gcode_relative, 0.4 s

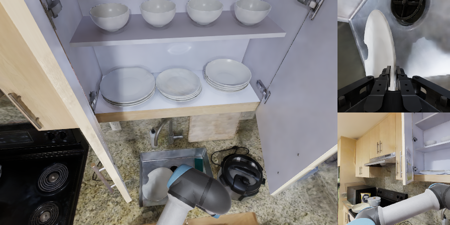R 622 -50 110, 20 56 -80, -27 -76 -59, 9. Camera 153 -6 1432, 66 -1 -75, -2 -100 0

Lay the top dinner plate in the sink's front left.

G91 G1 X-2.5 Y-4.7 Z-15.4 A0.0 B0.0 C0.0 S0.1
